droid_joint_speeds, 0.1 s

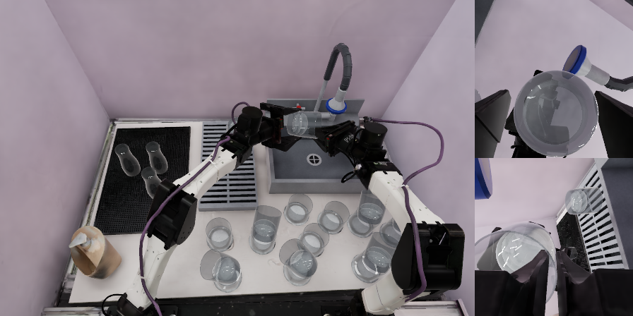R joints -1 95 70 7 -27 75, 487 -203 255, 84 45 -28, -20 -23 -95, 7. L joints -34 134 119 2 19 -113, 513 -146 265, 58 -79 -22, 48 11 87, 85. Camera -85 46 934, 57 -1 -82, 0 -100 1

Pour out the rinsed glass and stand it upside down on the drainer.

[0.00, 0.00, 0.00, 0.00, 0.00, 0.00, 1.00, 0.00, 0.01, 0.02, -0.01, 0.00, 0.00, 0.00]
